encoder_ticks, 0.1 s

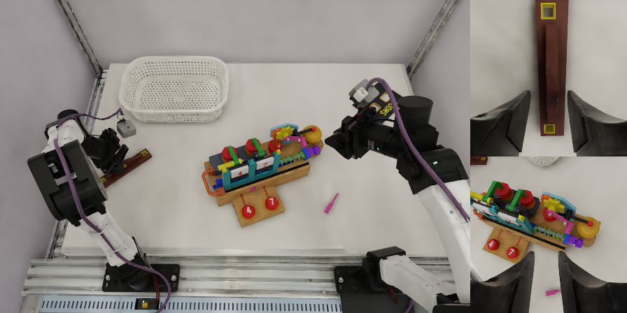R joints 11 56 65 -38 -30 -11, 263 -168 293, 63 65 -43, 69 -72 -8, 29. L joints 28 104 71 -51 31 76, 324 415 42, 31 -41 -85, -76 -65 4, 44. Camera -182 46 958, 50 1 -86, 1 -100 -1
2173,2680,2789,1611,1702,1922,29,2368,3232,2853,1470,2396,2910,44

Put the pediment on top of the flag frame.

2173,2680,2789,1611,1702,1922,29,2364,3231,2839,1482,2405,2903,44
